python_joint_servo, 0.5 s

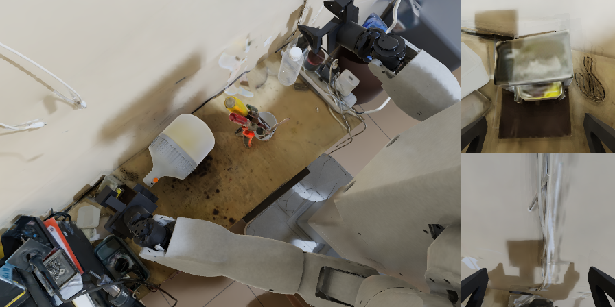R joints 30 -3 -3 125 -4 -27 0, 452 -249 178, 93 -1 -36, -2 -100 0, 89. L joints -9 -10 31 -105 -31 44 35, 475 416 37, 65 11 -75, 14 -99 -3, 87. Camera 241 255 970, 14 -14 -98, -70 -71 0
right.servo_j([0.522, -0.060, -0.046, 2.185, -0.076, -0.464, -0.008])
right.gripper.move(0.089)
left.servo_j([-0.155, -0.180, 0.543, -1.826, -0.541, 0.773, 0.607])
left.gripper.move(0.087)

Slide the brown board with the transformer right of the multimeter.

right.gripper.move(0.090)
left.servo_j([-0.171, -0.167, 0.518, -1.796, -0.451, 0.744, 0.511])
left.gripper.move(0.088)
